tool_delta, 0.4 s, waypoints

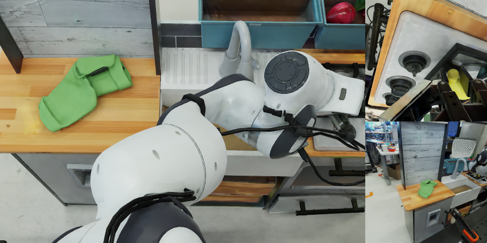R 331 873 430, 50 83 23, -43 1 90, 21. Camera 922, 0 91 41, 100 0 0

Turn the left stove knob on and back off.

R499501501499500501522
